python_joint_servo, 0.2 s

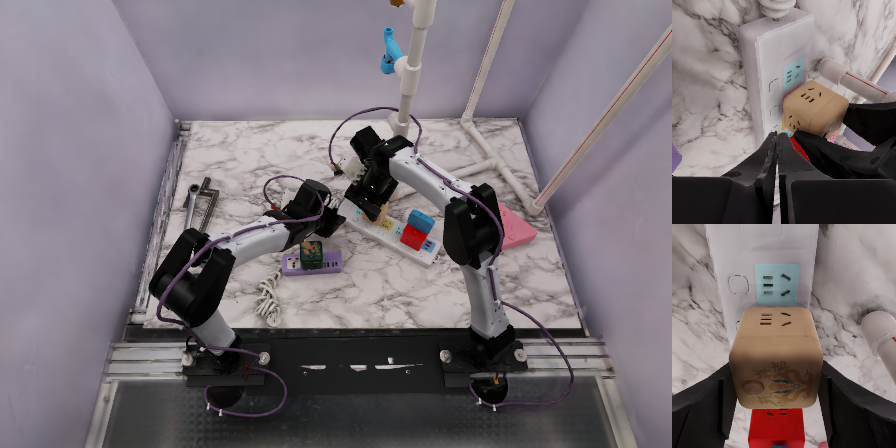R joints 32 126 110 -62 -5 -26, 379 -68 83, 12 18 -98, 85 -52 0, 58. L joints -36 95 53 -4 -3 -95, 338 32 96, 59 -35 -72, 63 -36 69, 0. Camera -168 44 968, 49 0 -87, -1 -100 0
right.servo_j([0.557, 2.200, 1.917, -1.083, -0.080, -0.458])
right.gripper.move(0.058)
left.servo_j([-0.628, 1.653, 0.919, -0.078, -0.056, -1.662])
left.gripper.move(0.000)

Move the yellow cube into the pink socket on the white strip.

right.servo_j([0.558, 2.161, 1.817, -1.001, -0.079, -0.459])
right.gripper.move(0.018)
